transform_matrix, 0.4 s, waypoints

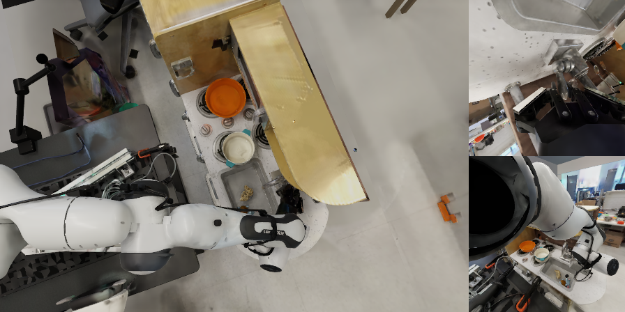R 753 -104 137, 55 66 -51, -44 75 50, 28. Camera 511 -135 1370, 5 16 -99, 96 -30 0
matrix: -0.713 -0.437 0.548 0.753 0.048 0.750 0.660 -0.104 -0.700 0.497 -0.513 0.137; gripper: 0.028

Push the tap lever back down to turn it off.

matrix: -0.755 -0.199 0.625 0.765 0.296 0.748 0.595 -0.108 -0.586 0.634 -0.505 0.117; gripper: 0.027
